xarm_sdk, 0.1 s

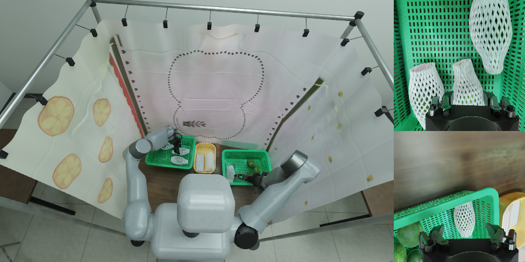R 366 -314 134, 38 35 -86, 10 91 41, 81. L 593 118 40, -1 -17 -99, 100 -9 1, 56. Camera -86 -4 1468, 52 0 -85, 3 -100 2
right.set_servo_cartesian([366.2, -314.3, 134.3, 154.4, 18.0, 165.2])
right.set_gripper_position(774)
left.set_servo_cartesian([593.4, 117.7, 39.7, 179.7, 9.7, 85.0])
left.set_gripper_position(532)

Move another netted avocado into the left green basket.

right.set_servo_cartesian([367.2, -316.7, 132.4, 154.5, 18.1, 165.2])
right.set_gripper_position(782)
left.set_servo_cartesian([594.2, 116.2, 42.2, 179.6, 10.0, 84.9])
left.set_gripper_position(482)
